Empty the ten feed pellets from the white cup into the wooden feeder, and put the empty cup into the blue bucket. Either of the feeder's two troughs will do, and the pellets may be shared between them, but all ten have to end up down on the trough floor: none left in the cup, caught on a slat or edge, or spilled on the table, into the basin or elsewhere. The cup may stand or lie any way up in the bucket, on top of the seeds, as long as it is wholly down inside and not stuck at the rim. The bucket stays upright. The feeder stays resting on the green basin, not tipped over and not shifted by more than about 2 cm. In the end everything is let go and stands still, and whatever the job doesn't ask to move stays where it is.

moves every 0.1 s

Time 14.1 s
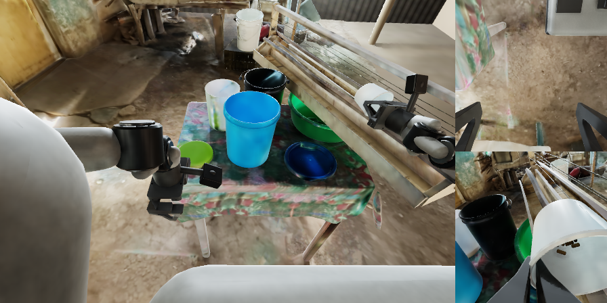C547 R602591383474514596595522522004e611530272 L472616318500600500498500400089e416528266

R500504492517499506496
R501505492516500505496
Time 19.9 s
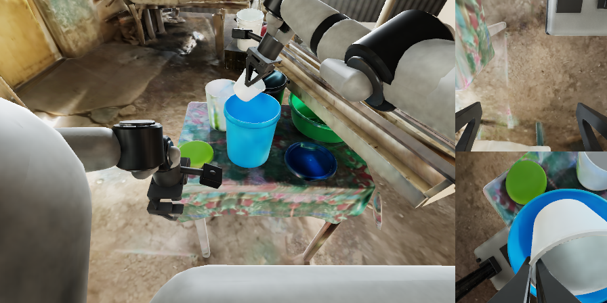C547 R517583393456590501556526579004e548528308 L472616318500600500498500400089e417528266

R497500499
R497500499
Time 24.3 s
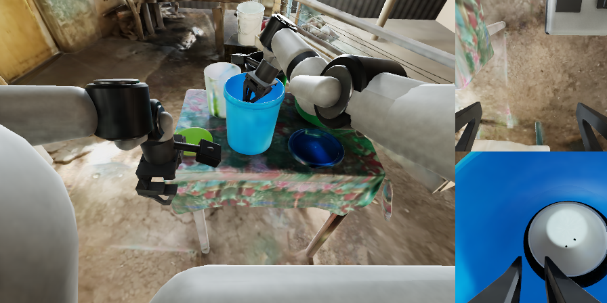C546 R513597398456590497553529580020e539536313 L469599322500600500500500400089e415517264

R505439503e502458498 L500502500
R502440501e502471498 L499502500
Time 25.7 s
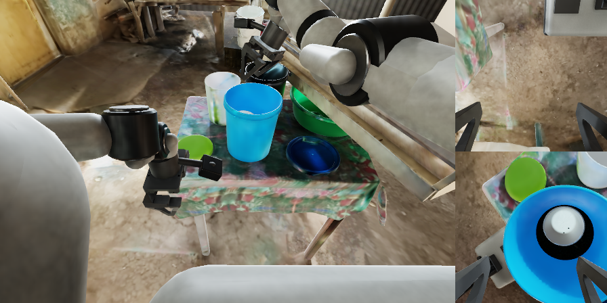C547 R517579397456590499555528579078e542529311 L472611321501600499499499400089e415527267

L500498502
hold
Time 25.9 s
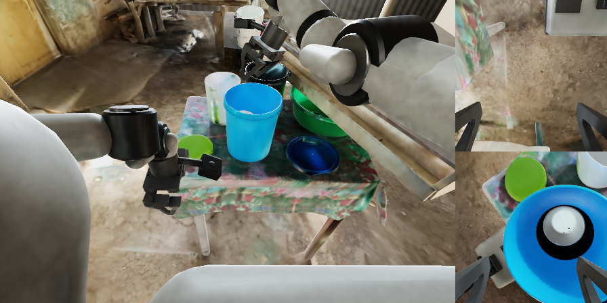C547 R517579397456590499555528579078e542529311 L471611321500600500499500400089e415527267

hold
hold
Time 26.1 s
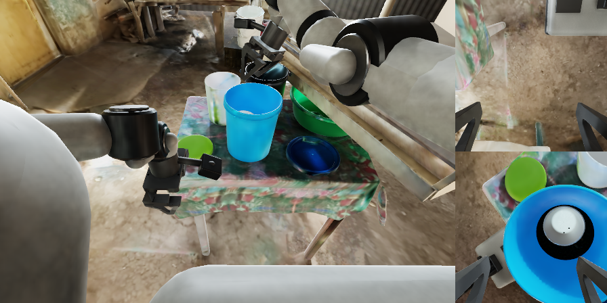C547 R517579397456590499555528579078e542529311 L471611321500600500499500400089e415527267

hold
hold
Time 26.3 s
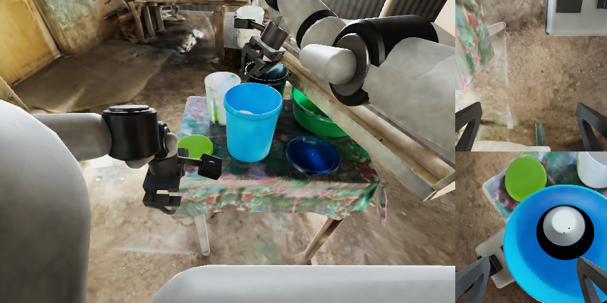C547 R517579397456590499555528579078e542529311 L471611321500600500499500400089e415527267

hold
hold
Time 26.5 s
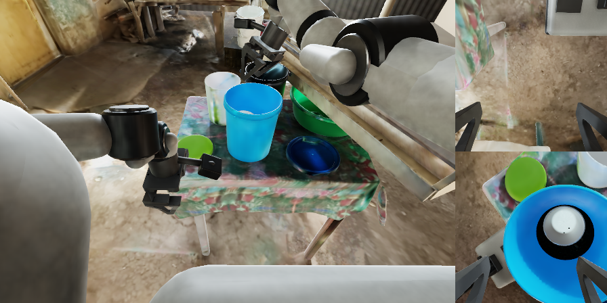C547 R517579397456590499555528579078e542529311 L471611321500600500499500400089e415527267

hold
hold
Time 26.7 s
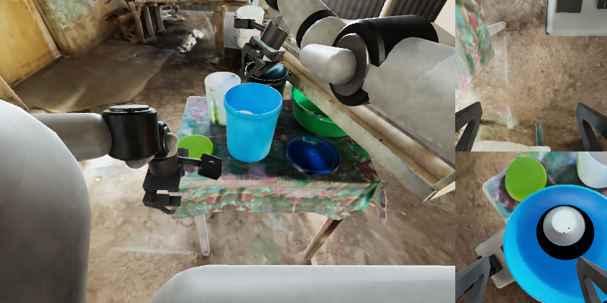C547 R517579397456590499555528579078e542529311 L471611321500600500499500400089e415527267

hold
hold
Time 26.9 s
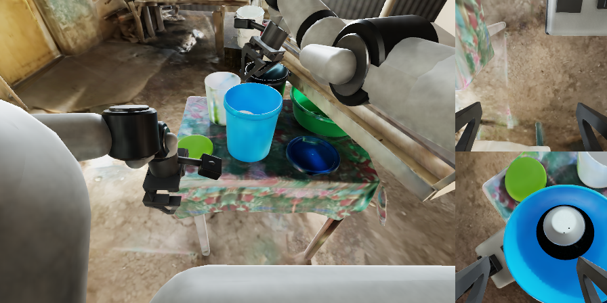C547 R517579397456590499555528579078e542529311 L471611321500600500499500400089e415527267

hold
hold
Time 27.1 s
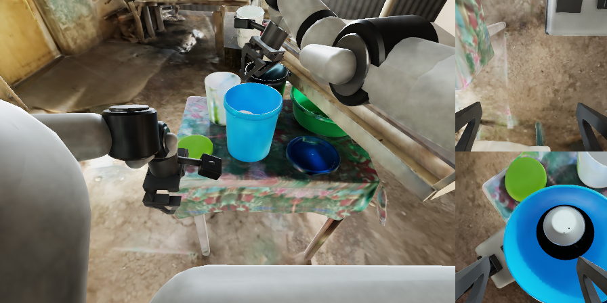C547 R517579397456590499555528579078e542529311 L471611321500600500499500400089e415527267

done
